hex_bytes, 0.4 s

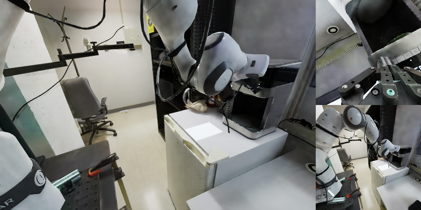R 403 199 529, 73 59 34, -9 -41 91, 3. Camera 463, -3 42 91, 100 7 0

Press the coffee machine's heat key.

87B7D46658097FB8004F5
